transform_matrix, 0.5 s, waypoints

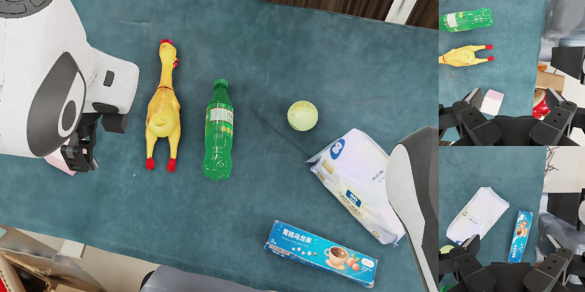R 330 -258 310, 0 -1 -100, -100 2 0, 85. L 339 253 324, 3 -2 -100, -100 -2 -3, 85. Camera 14 6 1037, 43 8 -90, 17 -98 0
right matrix: -0.018 -1.000 -0.001 0.330 -1.000 0.018 -0.010 -0.258 0.010 0.001 -1.000 0.310; gripper: 0.085
left matrix: 0.015 -0.999 0.033 0.339 -1.000 -0.016 -0.017 0.253 0.017 -0.033 -0.999 0.324; gripper: 0.085

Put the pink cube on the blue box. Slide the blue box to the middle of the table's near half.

right matrix: 0.624 -0.782 -0.001 0.321 -0.782 -0.624 -0.006 -0.230 0.004 0.004 -1.000 0.266
left matrix: 0.429 -0.903 0.027 0.370 -0.903 -0.429 -0.007 0.310 0.018 -0.021 -1.000 0.262
